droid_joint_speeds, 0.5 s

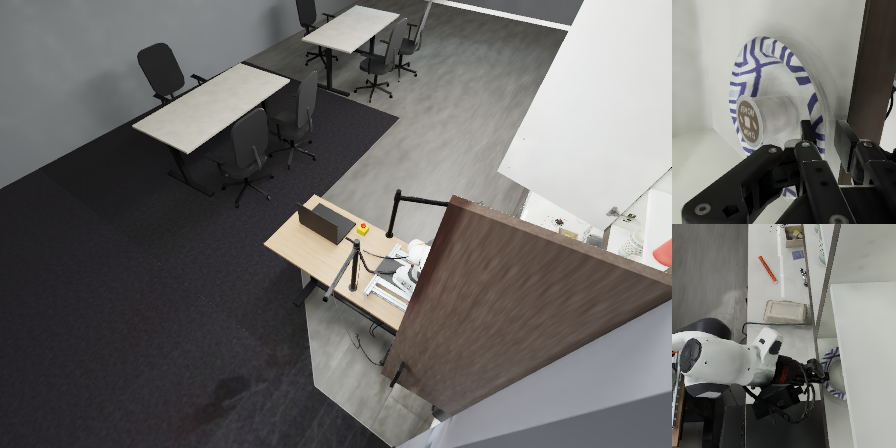R joints 82 -40 -75 -86 -36 132 -94, 690 -227 689, 81 5 -58, -58 -4 -82, 23. Camera 152 -1082 1880, -37 50 -78, 81 59 0

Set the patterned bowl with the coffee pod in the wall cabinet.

[-0.39, -0.11, 0.41, -0.15, 0.00, -0.17, 0.01, 0.30]
